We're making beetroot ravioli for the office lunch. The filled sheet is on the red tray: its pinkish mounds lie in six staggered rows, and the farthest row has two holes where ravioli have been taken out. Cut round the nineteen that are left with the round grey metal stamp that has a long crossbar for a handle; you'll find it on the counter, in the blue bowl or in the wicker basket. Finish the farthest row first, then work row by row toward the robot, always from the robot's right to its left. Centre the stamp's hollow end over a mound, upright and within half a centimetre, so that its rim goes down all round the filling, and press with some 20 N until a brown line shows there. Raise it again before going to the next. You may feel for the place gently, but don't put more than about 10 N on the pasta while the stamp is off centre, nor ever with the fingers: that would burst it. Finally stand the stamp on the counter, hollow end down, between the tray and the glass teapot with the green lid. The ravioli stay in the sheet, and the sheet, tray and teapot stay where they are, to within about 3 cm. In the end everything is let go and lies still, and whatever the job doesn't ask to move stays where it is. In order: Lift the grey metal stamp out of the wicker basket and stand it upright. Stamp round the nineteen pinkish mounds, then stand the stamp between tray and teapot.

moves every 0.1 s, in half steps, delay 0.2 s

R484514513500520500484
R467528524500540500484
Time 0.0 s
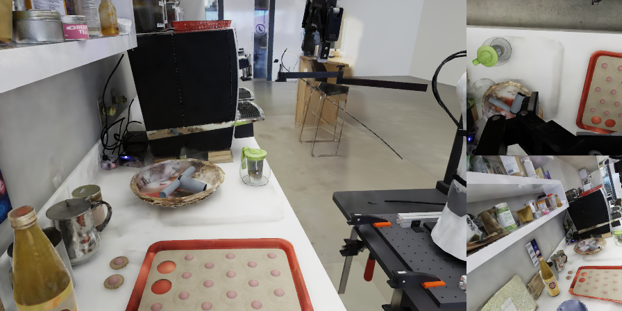C522 R546518431493599516514517402088e669456400

R438552545502574501485
R415570561502600501495
R399580572503616499500
R388584577503624499500
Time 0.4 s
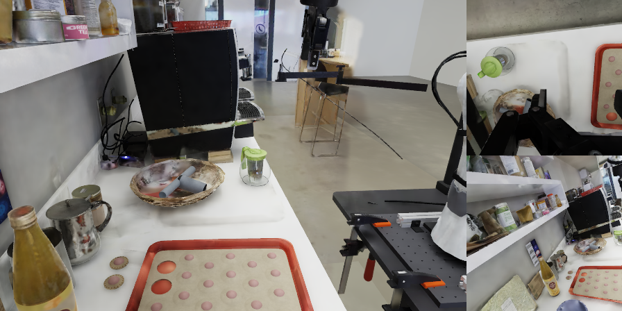C522 R542524435496598517486516402072e660453399

R383584578501626498500
R379584575501628498500
R379582575501628498500
R378582574501628498500
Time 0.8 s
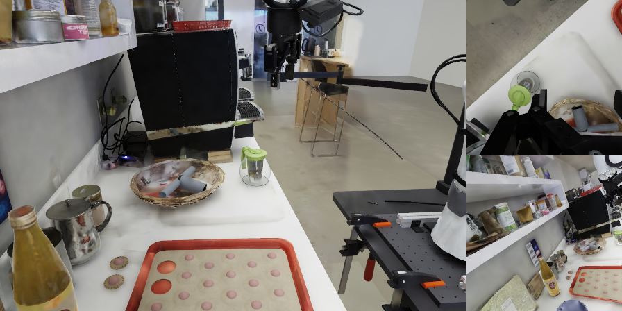C522 R529537446507598517431517429072e637449401

R379582573501628498500
R382582572499628497500
R384582572499628497500
R388580574499630494500
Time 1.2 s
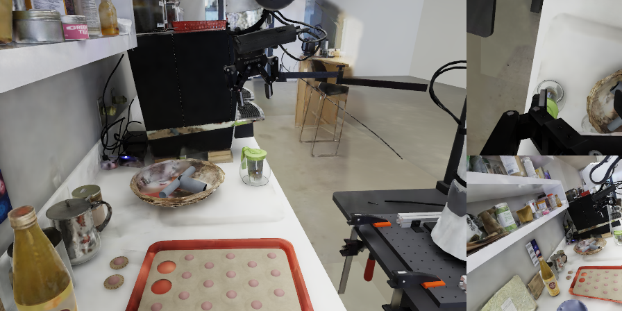C522 R515548455514598512404517477072e615452407

R388580574499630494500
R388580574497628493500
R388586569497628493500
R389588568497628493500
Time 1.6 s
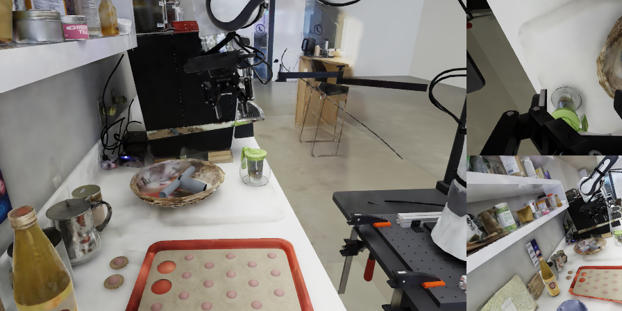C522 R499563466519598499413517547072e591464417

R390596563497628493500
R392600557497626493500
R397606549497620493500
R402612542496614495500
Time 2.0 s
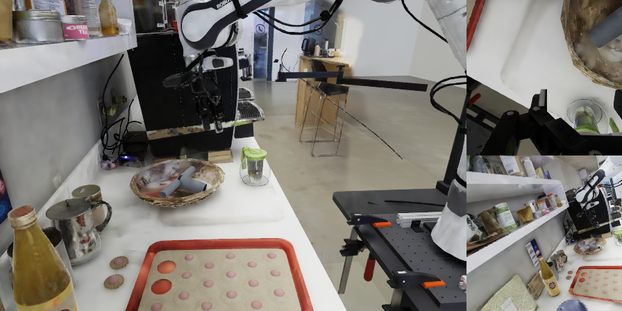C522 R486575474516598488453518586072e577478424

R416604528496594495500
R429596520498576496500
R448560513498548499500
R463528509500528500500
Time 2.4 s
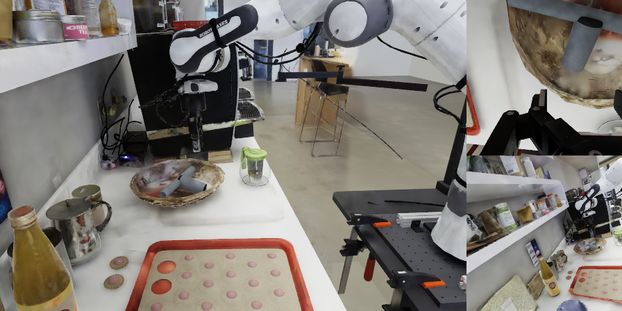C522 R475592479509597479505520598072e567496431

R473504508501514503500
R481492507501510503500
R487490505501506503500
R491494506499506502500
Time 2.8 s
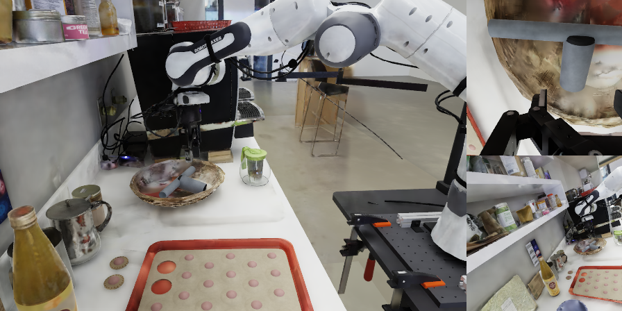C522 R470599480507597479519520596072e565504432

R495498504
hold
hold
hold
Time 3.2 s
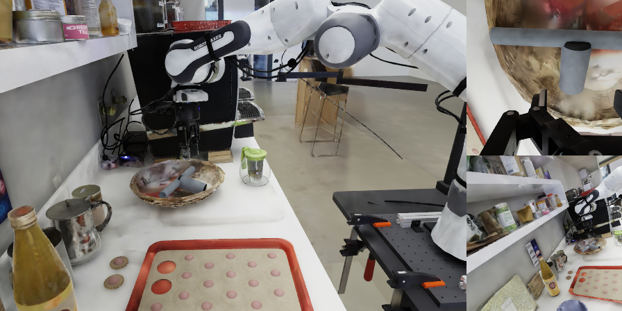C522 R469598481505598479521520596072e564505433

hold
R501496498
R501496498
hold
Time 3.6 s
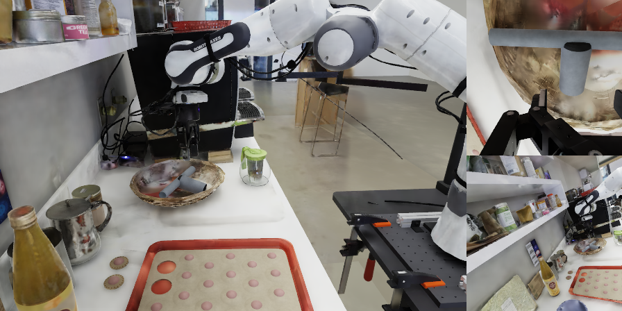C522 R469598481506597478521520596072e564506433

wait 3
R497518501503500502500
R494536501506500502500
R491560499509500504500
R487578498511498505500
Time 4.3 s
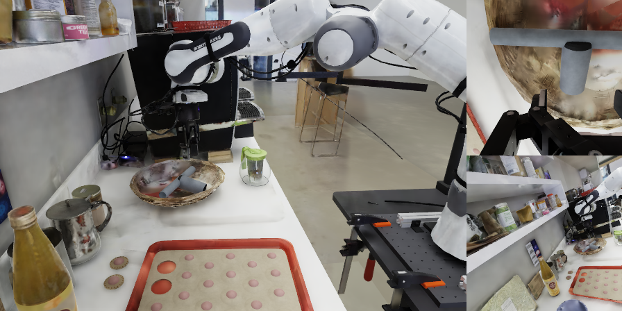C522 R469599481506597478521520596072e564507433

R490584493511498502500
R492584490509498501500e480526472
R494574491508498503500e482524473
R494564494508498503500
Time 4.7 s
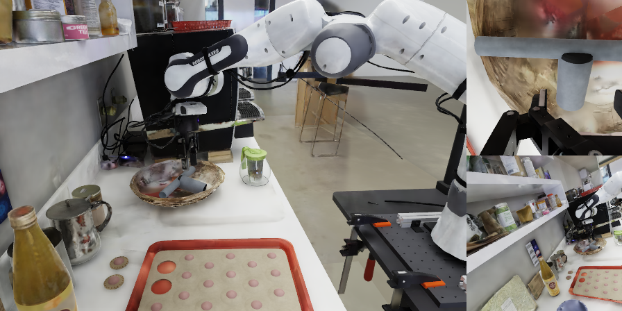C522 R468608480505598480521518596072e563510432

R495550497507496504500
R496542499505496503500
R499530502505496503500
R498524503505494503500
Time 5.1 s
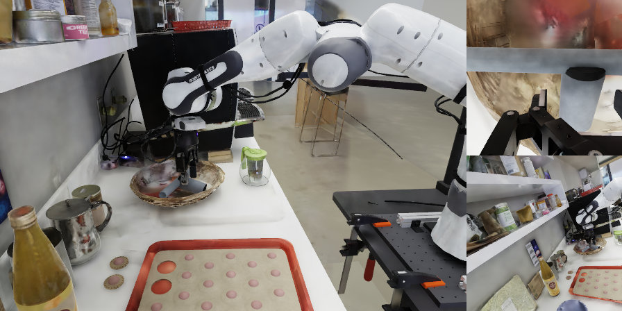C522 R467618478505598482523516596072e560515430

R496514502504494505500
R496508502504494505500e494500484
R496504502504494505500e494498484
R496504502505494503500
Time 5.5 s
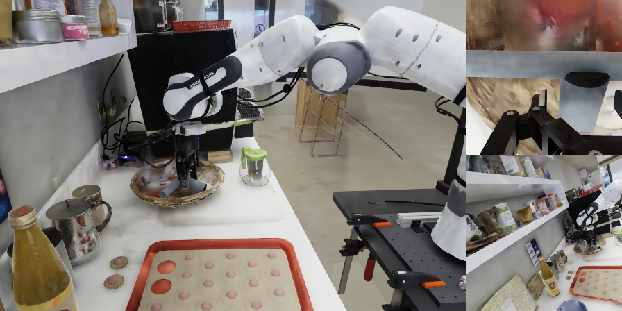C522 R467621478505598482523517596072e560516430

R499504502503494502500
R501506503503494502500
R501504503
R501504503
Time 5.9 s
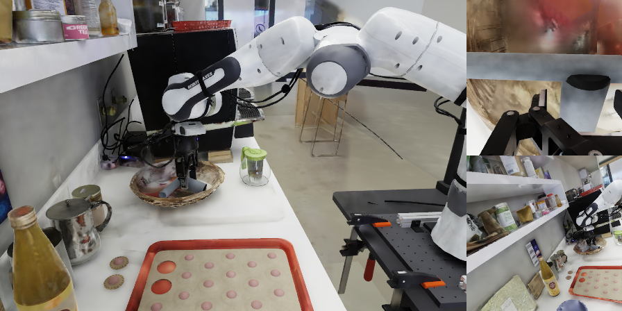C522 R467621478505598483522516596072e560516429

hold
hold
hold
R501496498
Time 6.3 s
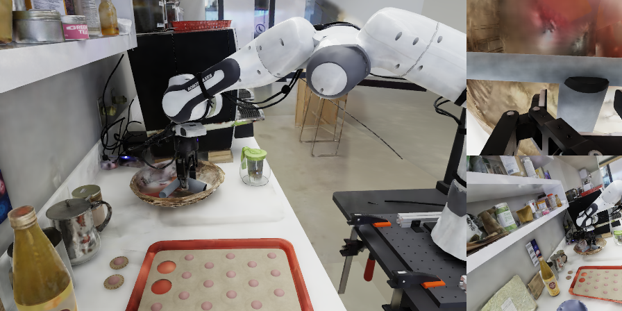C522 R467622479504599484520515597072e559516428

R501496498
R501496498
R501496498
R501496498
R501496498
R501496498
R501496498
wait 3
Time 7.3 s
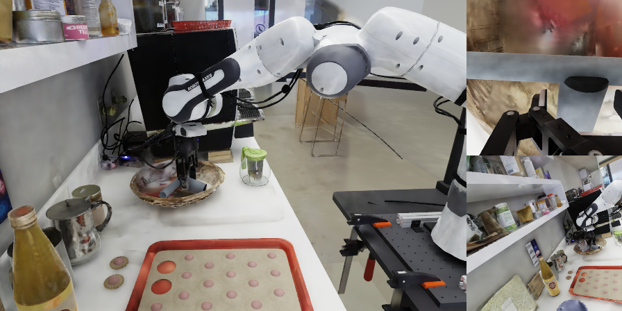C522 R467621479504599484520515597072e559516428

hold
hold
R501504498500500500460
R501508498500500500460
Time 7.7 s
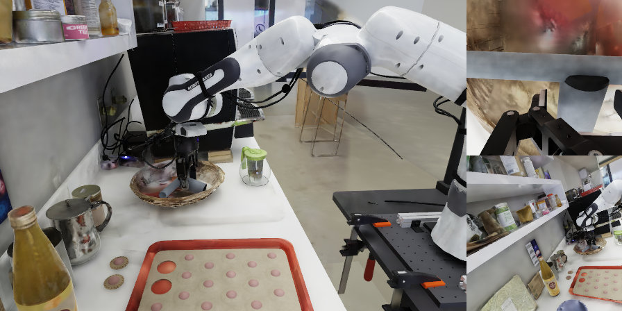C522 R467621479504599484520515597072e559516428

R501508498500500500460
R498506499500500500460
R497504501500500500460
R496504502500500500460
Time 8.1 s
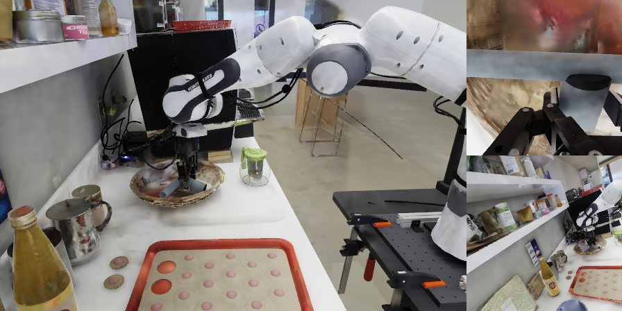C522 R467622478505599484520515597047e559516428

R496494502500500500460
R496484502500500500460
R496462502
R496440502
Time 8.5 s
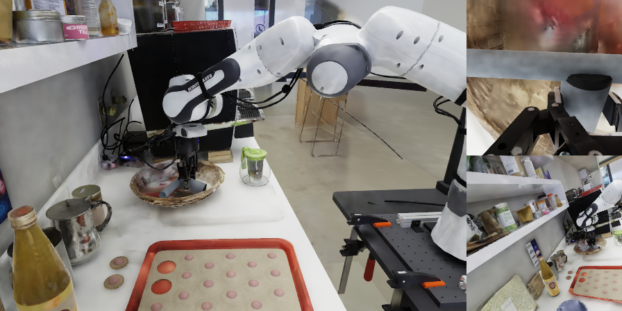C522 R467622478505599484520515597043e559515427

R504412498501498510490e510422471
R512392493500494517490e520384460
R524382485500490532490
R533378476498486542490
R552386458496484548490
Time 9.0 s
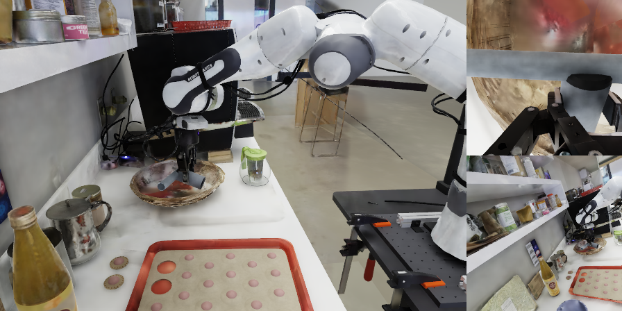C522 R466614479499599484518515597043e561508425

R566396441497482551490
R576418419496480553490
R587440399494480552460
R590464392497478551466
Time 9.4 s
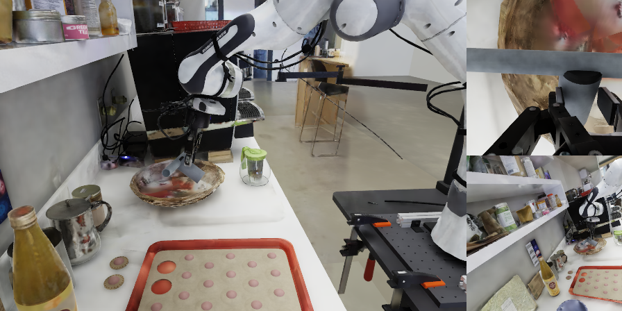C522 R469597476472595484504518598034e570485420

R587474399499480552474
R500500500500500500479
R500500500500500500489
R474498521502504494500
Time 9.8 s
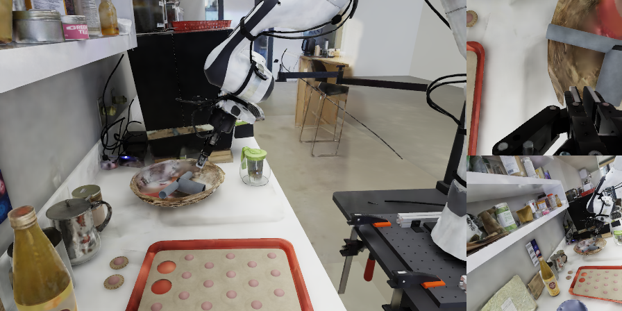C522 R480596460453585477491521597002e581471418

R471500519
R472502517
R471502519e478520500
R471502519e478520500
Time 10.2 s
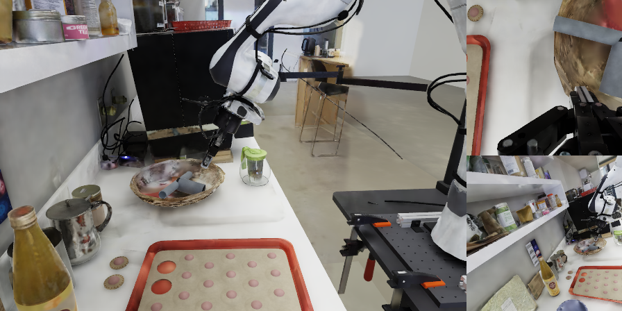C522 R481595461454586478492521598000e583469418

R459506533501506484540
R450510546501510469540
R438512560504512459540
R431516570504514455540
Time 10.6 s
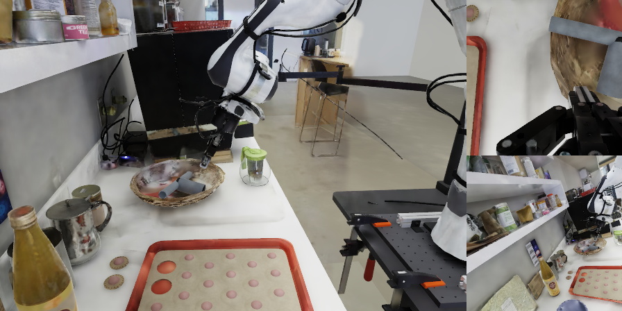C522 R479596463458588479495520598007e581471418

R428524575504514452540
R428532579505514450540
R431548574505514450533
R433562568507514450525
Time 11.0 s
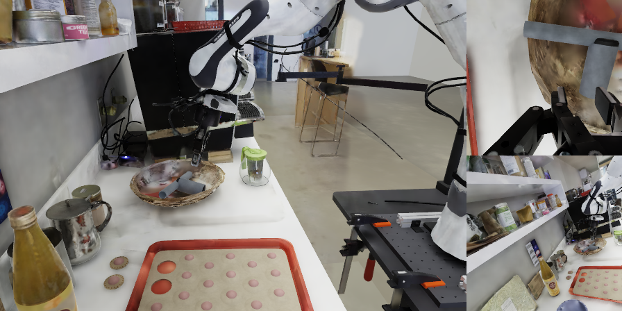C522 R473597470477596482506520598041e572481418

R439578551506512456516
R443586541506508466508
R440574532507502483500
R428548521508496498500
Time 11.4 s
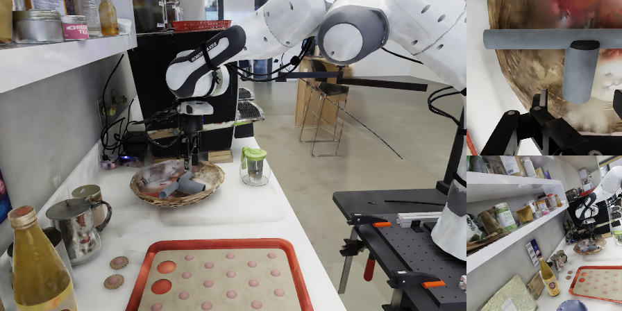C522 R471611477506598482521517596070e561504423

R435524507507496504500
R463526502
R481532504
R491534506
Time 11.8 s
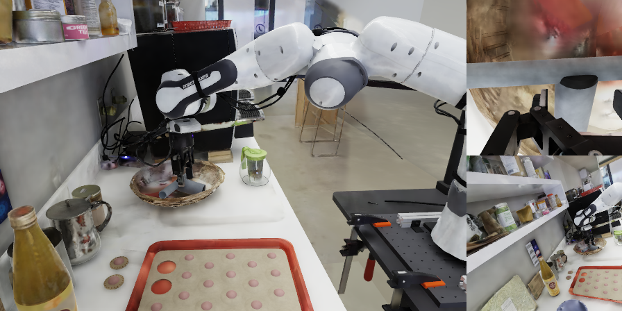C522 R463619478507599486521513597070e558522428

R493528507
R494522506
R492510504
R491500506
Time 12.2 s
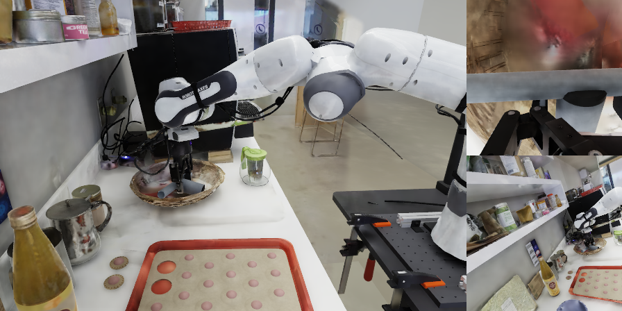C522 R463625478508599487520512597070e558528428

R491494506
R491492506
R492494504
R492494504
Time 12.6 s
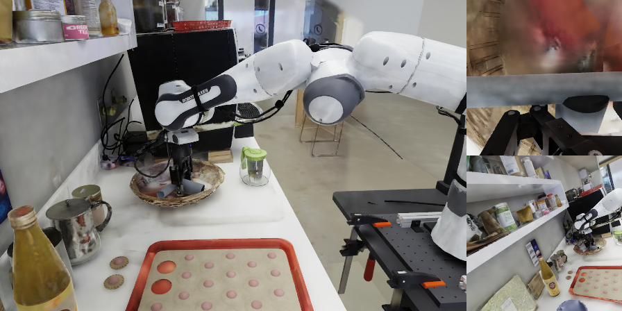C522 R463626478508599487520511597070e558529429

R495496504
R497496501
hold
hold
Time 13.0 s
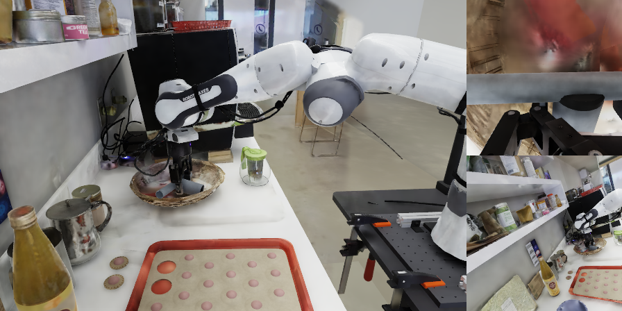C522 R462625479507599486520512597070e559530430

R499500494
R501500496
R499500497
hold
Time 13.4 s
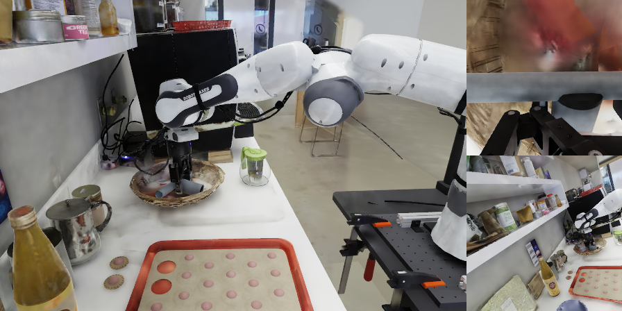C522 R462625479507599485520513597070e559531430

hold
R508500491
R514500483
R514500483500498500460
R513498487500498500460
R513492492500498500460
R511490498499500502460
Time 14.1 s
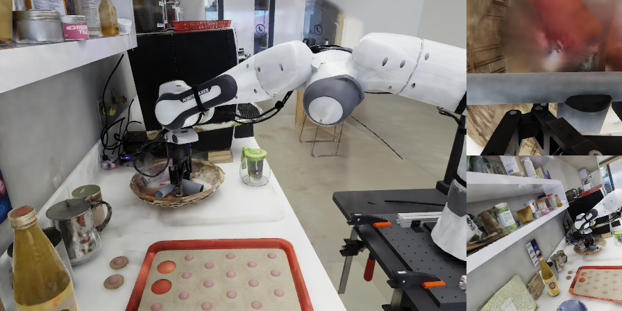C522 R462626477507599485520513597063e559530429

R511492502501500503460
R509492501501498503460
R513492499500498500460
R519496496497500498460
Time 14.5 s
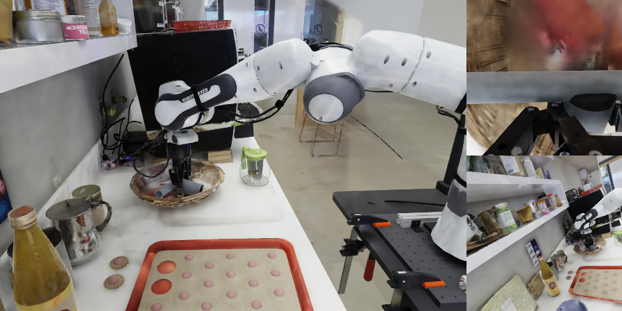C522 R461626477506599487520512597044e558528428

R524504500
R528514505496502495490
R523520506
R514518504
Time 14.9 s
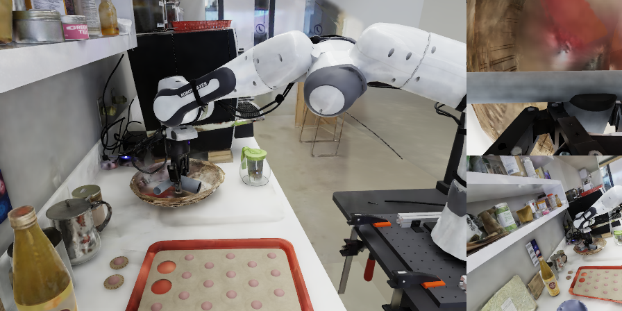C522 R462623476506599486519513597044e558524427

R505512503
R498504503
R493500503
R493500503
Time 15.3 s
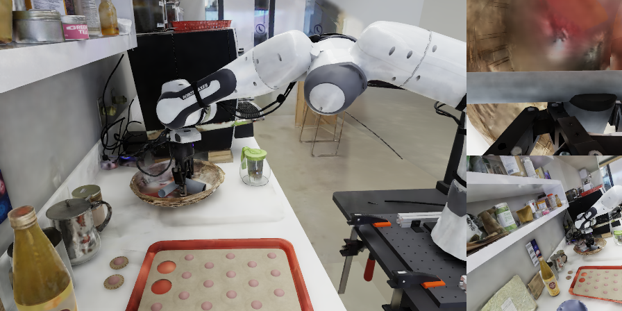C522 R464625476507599485520514597044e558523427

R493494503
R494488501
R497476501
R498464499
R502450497
R508442491e497452472
R514454490e496456473
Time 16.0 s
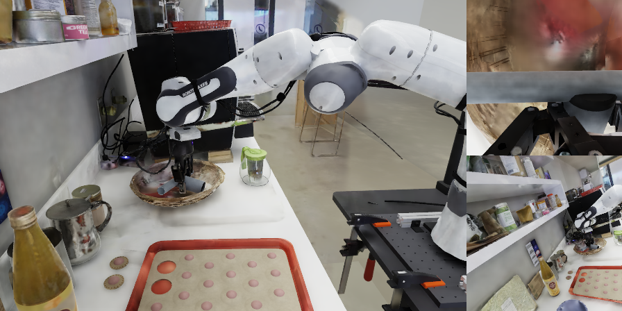C522 R463622477506599486520513597044e558522426

R518470488
R519486486
R519496486496500495490
R518498488496500495490
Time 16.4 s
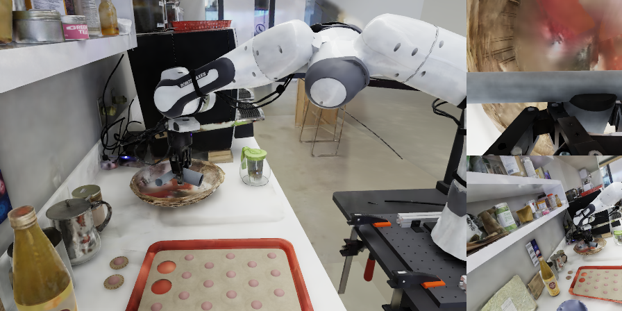C522 R462616477504599487520512597044e558518424

R515496488
R512494489
R507492493
R503494495
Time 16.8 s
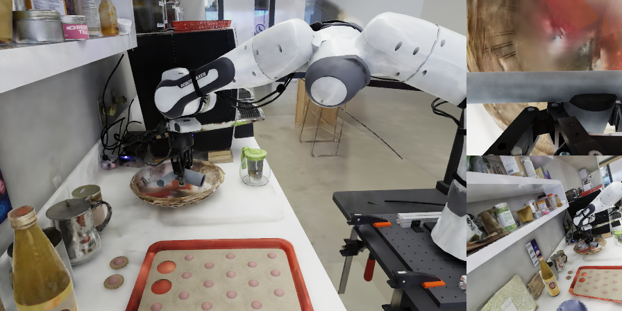C522 R464617476506599486520513597044e558517424

hold
hold
hold
hold
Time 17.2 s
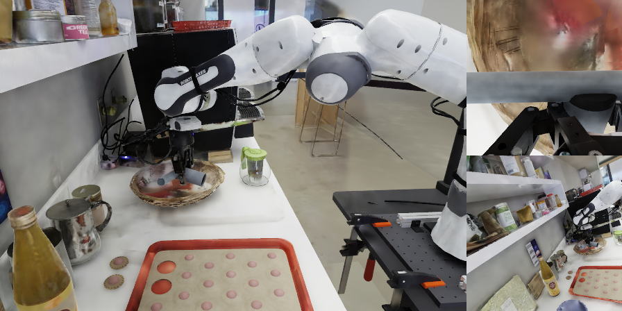C522 R465616475507599485520513597044e558516423

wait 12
R503484499
R507468497
R513444495501496510490
R519424489500494522490
R529410481498492535490
R543406469495490543490
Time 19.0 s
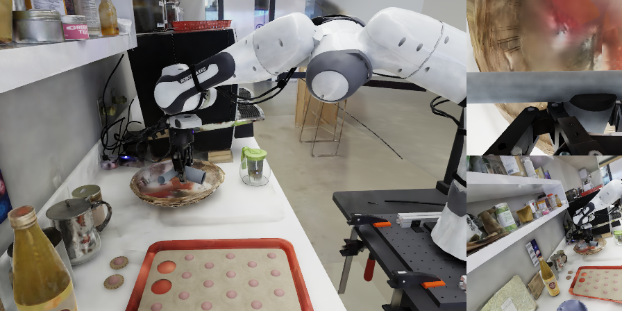C522 R464612477503599487517512598044e559511421

R560412451495488547490
R572422435494486549490
R580440417493486550490
R584452404493486550490
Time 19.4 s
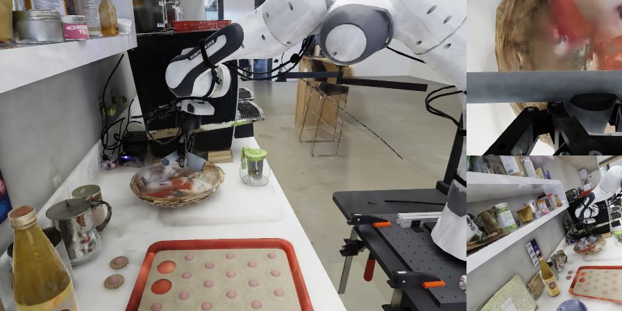C522 R465600476481597487507515599044e564493416

R584462400494484552490
R584466400497484551490
R581466408497484551490
R580464417500486550490
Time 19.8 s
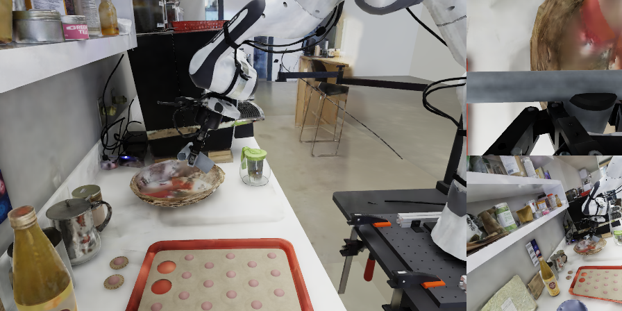C522 R471596467461590482496518598044e574478414

R576462423500486550490
R574462427501486552490
R571466430501486552490
R569468426499486552490
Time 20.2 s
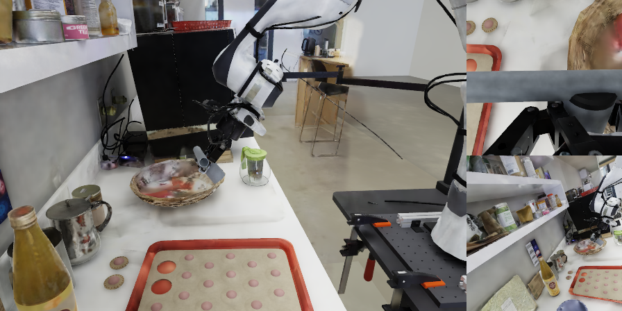C522 R481595453438575476483517597044e584468415

R564478427499484552490
R561488430498486554490
R554506438498486554490
R548522446498486554490
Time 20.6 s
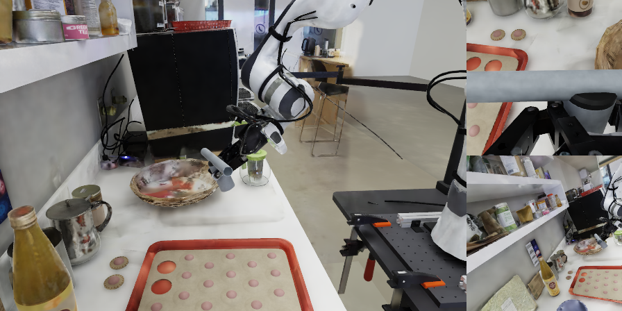C522 R488595444425559471472512595044e589464417

R537542460497488551490
R526560472498488549490
R513568485497494534490
R506570492497498519490
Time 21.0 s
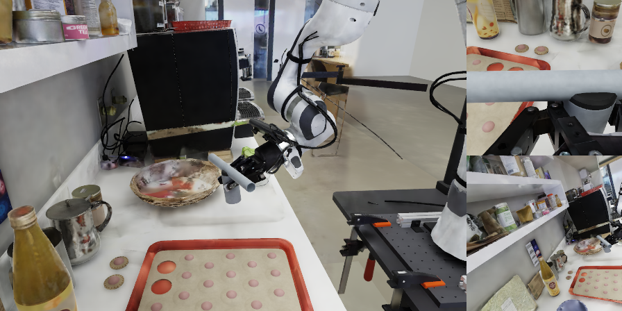C522 R495598436415537463462503592044e588467422

R495546497496500509490
R487520498497500505490
R484500499
R486490500
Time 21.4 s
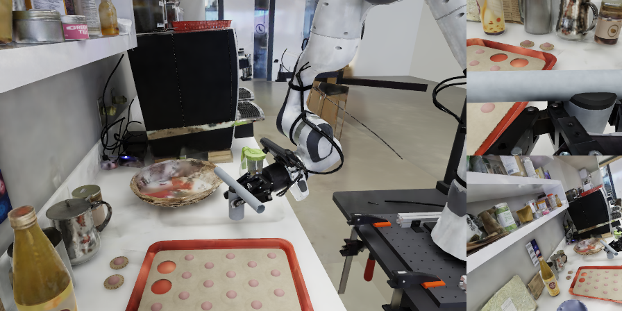C522 R498608434412528462460499592044e580476428

R491490499
R494492498
R497494498
R500494500
